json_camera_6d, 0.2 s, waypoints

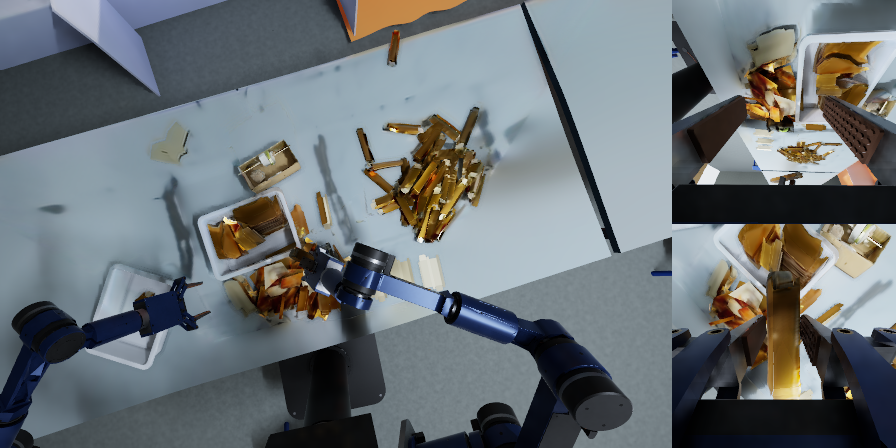R -72 102 828, -32 -8 94, 43 -90 7, 35. L -367 205 830, 33 -1 94, -29 -95 9, 74. Camera 1133, 0 -7 -100
{"right": {"position": [-0.072, 0.102, 0.828], "rotation": [-0.846, -0.426, -0.322, 0.428, -0.901, 0.067], "gripper": 0.035}, "left": {"position": [-0.367, 0.205, 0.830], "rotation": [-0.897, 0.307, 0.319, -0.294, -0.952, 0.088], "gripper": 0.074}}

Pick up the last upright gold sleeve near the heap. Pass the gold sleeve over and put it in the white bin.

{"right": {"position": [-0.092, 0.130, 0.796], "rotation": [-0.888, -0.320, -0.329, 0.315, -0.946, 0.070], "gripper": 0.000}, "left": {"position": [-0.317, 0.193, 0.801], "rotation": [-0.921, 0.194, 0.337, -0.176, -0.981, 0.084], "gripper": 0.075}}
